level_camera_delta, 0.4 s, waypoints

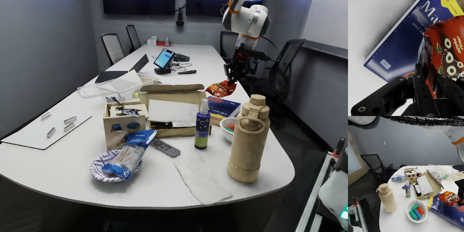R 287 285 979, -23 97 -6, -96 -24 -16, 14. Camera 448, 1 43 90, 100 -2 0

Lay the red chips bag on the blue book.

R491536510502499503486
